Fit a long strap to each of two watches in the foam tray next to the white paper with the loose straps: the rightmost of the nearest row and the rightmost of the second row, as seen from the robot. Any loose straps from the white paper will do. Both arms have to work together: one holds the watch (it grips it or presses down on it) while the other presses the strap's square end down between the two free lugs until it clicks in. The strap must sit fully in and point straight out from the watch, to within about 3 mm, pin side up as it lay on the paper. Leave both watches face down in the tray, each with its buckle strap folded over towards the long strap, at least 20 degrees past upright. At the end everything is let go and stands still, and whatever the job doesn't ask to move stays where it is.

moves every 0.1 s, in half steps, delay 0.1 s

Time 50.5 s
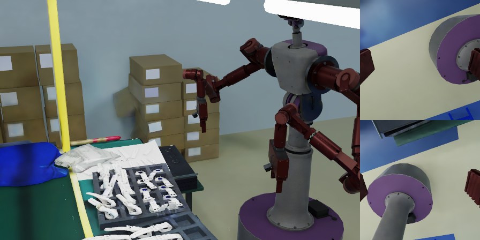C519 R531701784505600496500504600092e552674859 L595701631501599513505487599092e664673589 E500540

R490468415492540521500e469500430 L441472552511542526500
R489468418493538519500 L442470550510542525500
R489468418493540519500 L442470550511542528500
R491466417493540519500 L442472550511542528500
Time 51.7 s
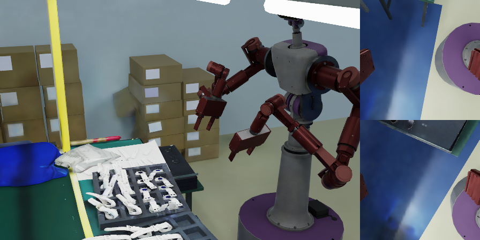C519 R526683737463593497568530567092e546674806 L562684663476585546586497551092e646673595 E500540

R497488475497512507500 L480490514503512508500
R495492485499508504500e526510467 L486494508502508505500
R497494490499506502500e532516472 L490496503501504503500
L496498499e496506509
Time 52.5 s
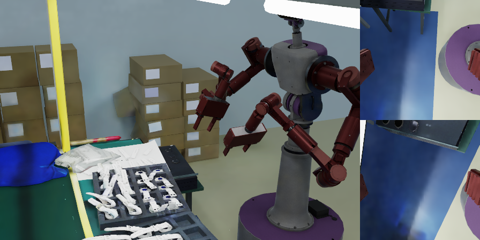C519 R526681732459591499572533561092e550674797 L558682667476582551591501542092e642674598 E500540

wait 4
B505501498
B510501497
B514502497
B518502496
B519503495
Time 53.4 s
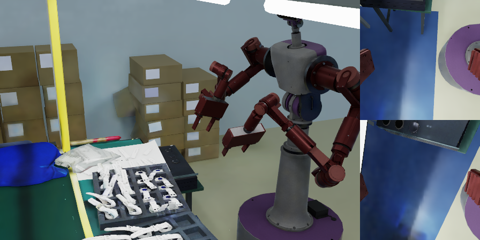C519 R524681732459591500573533560092e549674797 L556682667476582551591501542092e640674597 E500540

B520503495
B520503495
B520503495
B520503495
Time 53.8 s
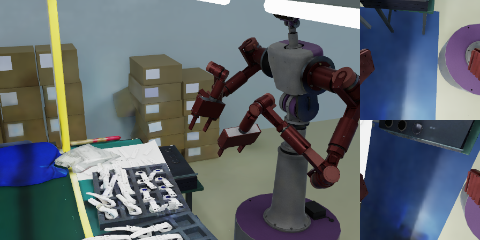C519 R520681731459591500573533560092e545674796 L551682665476582551591501541092e635674595 E500540

B520503495
B520503495
B520503495
B520503495
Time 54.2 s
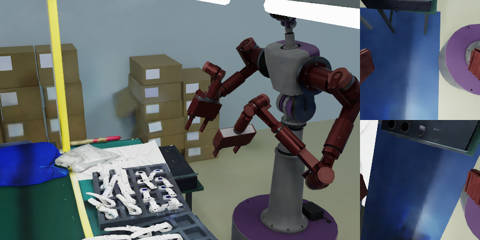C519 R515681730459591501574533559092e541674794 L546682664477582552592501540092e629674593 E500540

B520502495
B520502495
B520502495
B520503495
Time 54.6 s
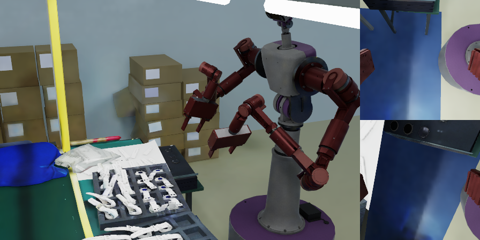C519 R511681729459591501574533558092e537674793 L541682663477582552592501539092e623674591 E500540

B520503494
B520503494
B520503495
B520503495
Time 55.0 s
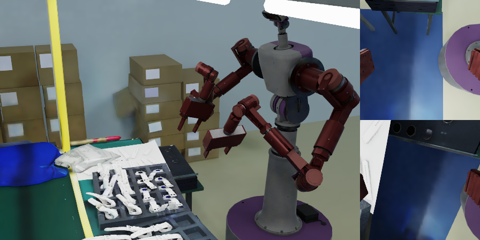C519 R506681729459591501575533557092e533674792 L536682662478582552592501538092e618674589 E500540

B520503495
B520503495
B520503495
B520503495
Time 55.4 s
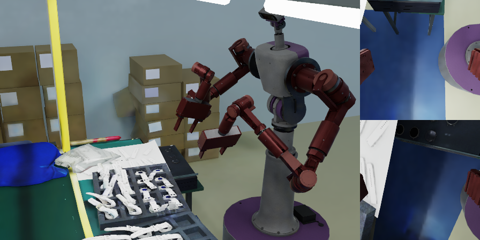C519 R502681728459591502575533557092e530674791 L531682661478582552593501537092e612674587 E500540

B520503495
B520503495
B520503495
B520503495
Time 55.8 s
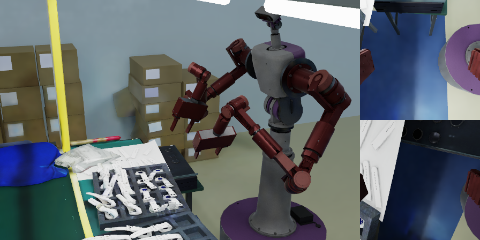C519 R498681727459591502576533556092e526674790 L526682660479582552593501536092e606674585 E500540

B520503495
B520503495
B520503495
B520503495
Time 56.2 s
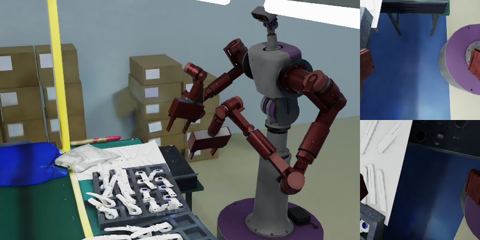C519 R493681726459591503577533555092e522674789 L521682659479582553593501536092e600674584 E500540

B519503494
B519503494
B520503495
B520503495
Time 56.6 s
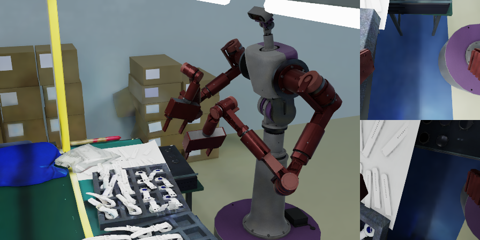C519 R489681725459591503577533554092e518674788 L516682658480582553594501535092e594674582 E500540

B520503495
B520503495
B520503495
B520503495
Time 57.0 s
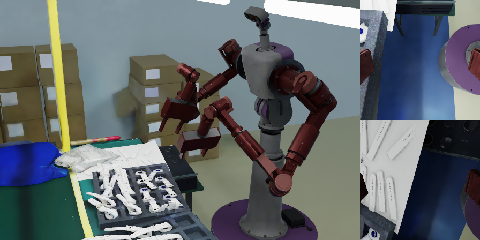C519 R484681725459591503578533554092e514674787 L511682657480582553594501534092e588674580 E500540

B520503495
B520503495
B520503495
B520503495
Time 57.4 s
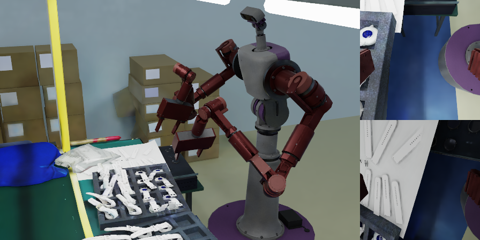C519 R480681724459591504578533553092e510674786 L505682656481582553594501533092e582674579 E500540

B520503495
B520503495
B520503495
B519503495
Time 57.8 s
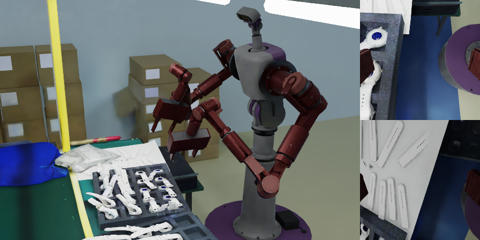C519 R475681724459591504579533552092e506674785 L500682655481582553595501532092e577674577 E500540

B519502495
B519502495
B520502495
B520502495
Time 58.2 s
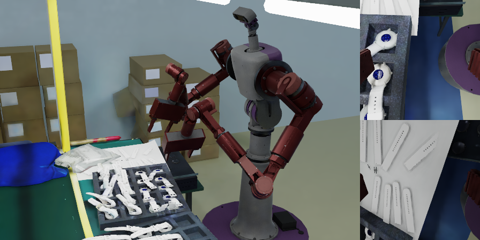C519 R471681723459591505579533551092e503674785 L495682654482582554595501531092e571674576 E500540

B520502495
B520502495
B520502495
B520502494
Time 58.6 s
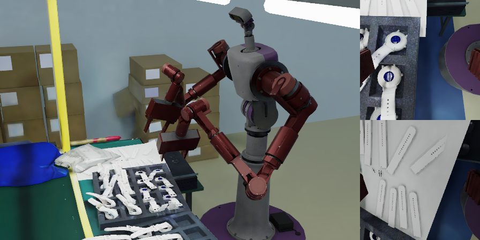C519 R466681723459591505580533551092e499674784 L490682654482582554595501530092e565674574 E500540

B520502495
B520502495
B520502495
B520502495
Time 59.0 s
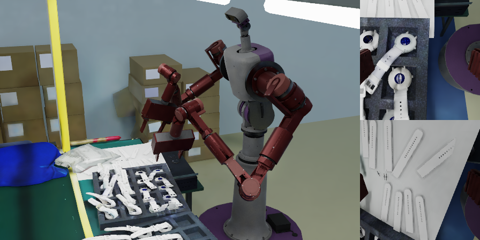C519 R462681722459591505580533550092e495674783 L485682653483582554596501529092e559674573 E500540

B520501495
B520501495
B520501495
B520501494
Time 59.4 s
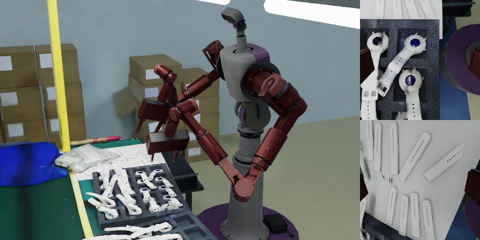C519 R457681722459591506581533549092e491674782 L480682652483582554596501528092e553674571 E500540

B520501495
B520501495
B520501495
B520501495
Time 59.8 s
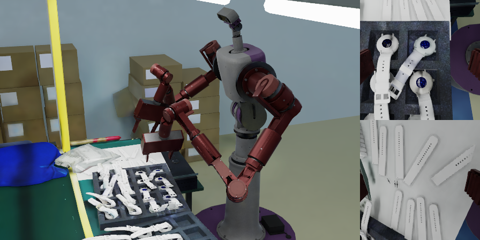C519 R453681721459591506581533548092e487674782 L475682652484582554596501527092e547674570 E500540

B520501495
B520501495
B520501495
B515501496
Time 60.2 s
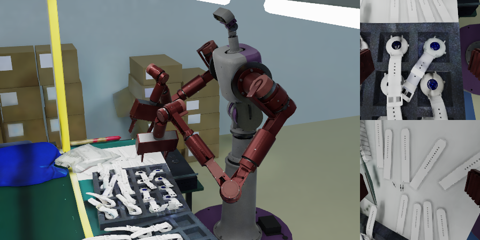C519 R448681721459591507582533547092e483674781 L470682651484582554596501526092e541674569 E500540

B510501497
B506500498
hold
hold
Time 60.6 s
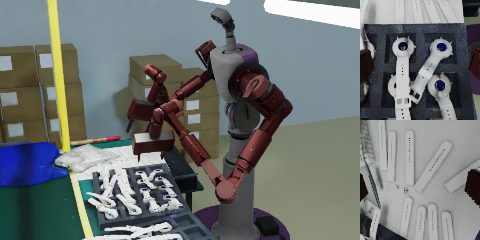C519 R446681721459591507582533547092e481674781 L467682651485582555597501526092e538674568 E500540

hold
hold
R500502492500500498460 L500502500502504500460
R499506485500500498460 L502504500502510500460
R500512469497502493460 L506508501502522500466
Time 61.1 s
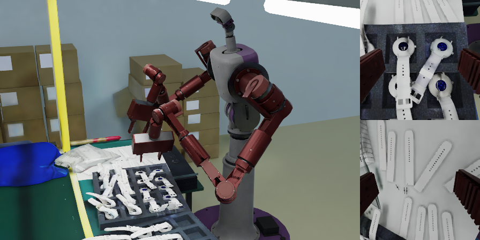C519 R446681720460591507582533547064e482674779 L467682651486582555597501524064e537673568 E500540

R501516455496506489474e533510445 L506512501502532498480
R500522437497506485491e541506426 L506514499504538499492
R503530423496508481500 L508514502506544499500
R504532415494508478500 L508516502504542501500
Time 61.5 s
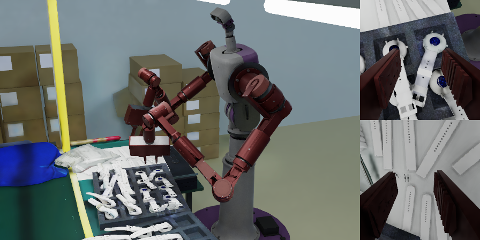C519 R446686709469595507587526543033e486675769 L468685651501581559600500498038e534672569 E500540

R501532413494508478500 L508516502504538501500
R500530418496506481500 L506518499504528499500
R501530423496508481500 L504522501502522498500
R501528433495508483500e516476448 L502528500502514500500
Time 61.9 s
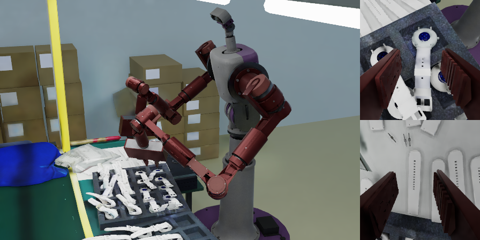C519 R445693692484599505592513536032e489670756 L470689651516580559596501474037e530670570 E500540

R501528441495506485500e515478456 L502530500
R503528456496504487500 L502524500
R500526467496504489500 L500516500
R501526484498504491500 L500508500
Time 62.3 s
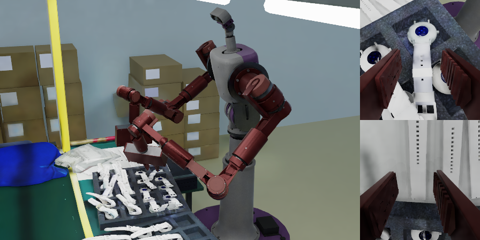C519 R445699681495600502595504532032e491666748 L470694651518579558595501469037e530671571 E500540

R501528496499502494500
R502522498499502494500
R502512500
R500506500
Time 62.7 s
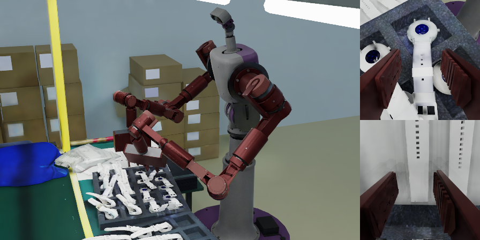C519 R446703679499600501595500530032e492665747 L470695651518579558595501469037e531671571 E500540

hold
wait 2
R500502500 L500502500
R500506500 L500506500
R502508498 L502506500
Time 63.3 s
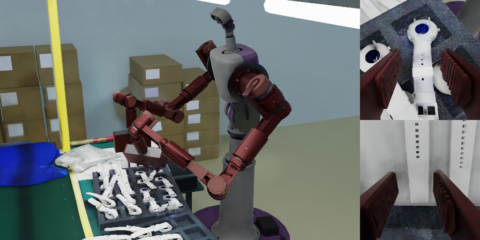C519 R446704679500600501595500530032e492665747 L470695651518579558595501469037e531671571 E500540

R502508500 L502506500
R500508500 L500508500
R500508500 L500508502
R502508500 L500506502
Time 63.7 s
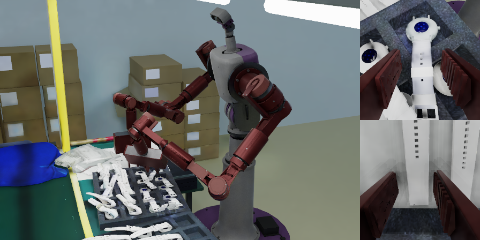C519 R446706679500600500595500530032e493666747 L470697651518579559595501469037e532672571 E500540

R502508500 L500506500
R500508500 L500508500
R500508500 L500508500
R500508500 L500506500
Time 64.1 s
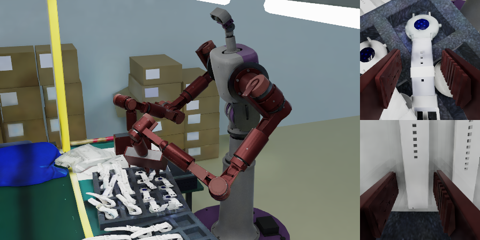C519 R446707679500600500595500530032e493667747 L470698651518579559595501469037e532672572 E500540

R500506500 L500504500
R500506500 L500504500
hold
Re492500509
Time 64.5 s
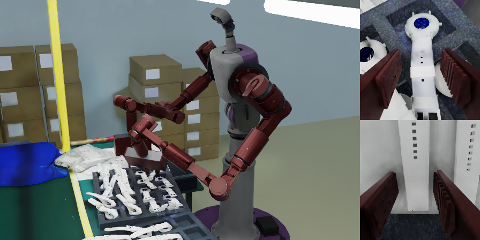C519 R446708679500600500595500530032e493667748 L470698651518579559595502469037e532672572 E500540

Re490500508
hold
R500500500500502500468 L500502500500502500464
R500500500500502500468 L500502500500502500464
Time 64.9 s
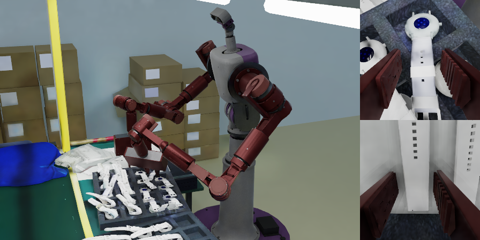C519 R446708679500600500596500530026e492667748 L470698652518579559595502469028e532672572 E500540

R500502500500500500482 L504504499496500497482
R500500500500500500482 L500500500498500498482
R500500500500500500482 L500500500500500500482
hold
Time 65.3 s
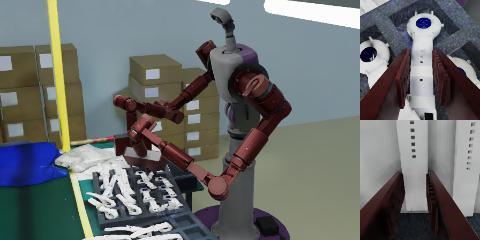C519 R446708679500600500596500529019e492667748 L469698652518579559595502468019e532672572 E500540

hold
hold
hold
hold
hold
R500498500
R500496500
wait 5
R500498502 L502498498500494500490
R500496502 L504496499500490500490
R499492504 L509492498502482500490
R499486506 L511488496502476498490
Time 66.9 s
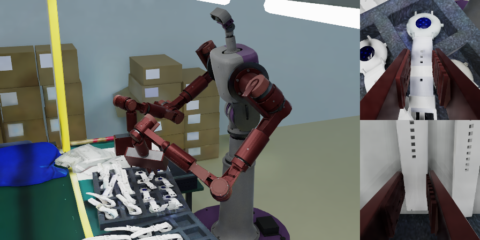C519 R446708679500600500596499529019e492667749 L470698652515579559597501474019e534673571 E500540

R498482508 L509478496509480498490
R496478509502500500490 L507468497515484499490
R496472511 L507464497513480498490
R498468512502500500490 L506466499511474498490
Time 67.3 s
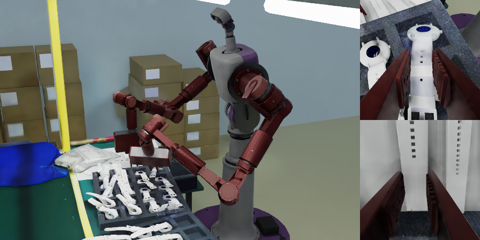C519 R446704681500600502596499529019e491666749 L472693651506575566599501489019e542676568 E500540

R498468512 L507474507510472500490
R498470512502500500490 L507482518506472499490
R504474513 L507492526504474499490
R508478514502502500490 L504500531502476500490
